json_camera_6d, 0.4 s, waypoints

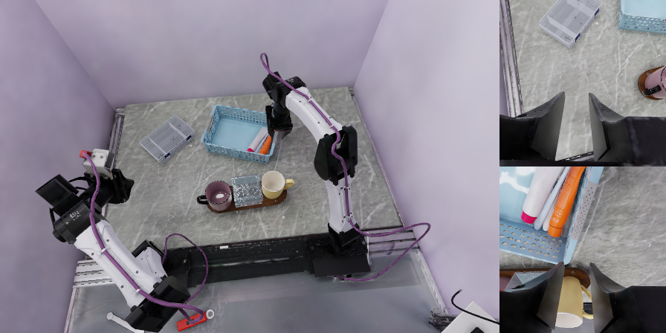R 103 -119 966, -4 29 96, 100 -6 6, 34. L -370 42 755, 14 -54 83, 99 11 -10, 34. Camera 940, -2 -47 -88
{"right": {"position": [0.103, -0.119, 0.966], "rotation": [-0.072, -0.956, 0.283, 0.997, -0.058, 0.056], "gripper": 0.034}, "left": {"position": [-0.370, 0.042, 0.755], "rotation": [0.037, -0.835, -0.550, 0.990, 0.107, -0.095], "gripper": 0.034}}

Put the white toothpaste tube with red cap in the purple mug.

{"right": {"position": [0.105, -0.144, 0.983], "rotation": [0.140, -0.979, 0.148, 0.988, 0.127, -0.090], "gripper": 0.034}, "left": {"position": [-0.370, 0.042, 0.756], "rotation": [0.043, -0.833, -0.552, 0.989, 0.113, -0.094], "gripper": 0.034}}
